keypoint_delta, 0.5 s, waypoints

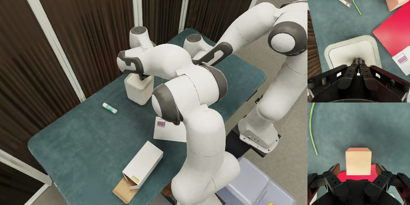R 195 1011 784, 1 100 -1, 93 -1 -38, 85. L -63 929 745, 0 100 2, 66 1 -75, 1. Camera 1107, 0 85 53, 100 0 0

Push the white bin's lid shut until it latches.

R502531499 L492460459498501498504501491
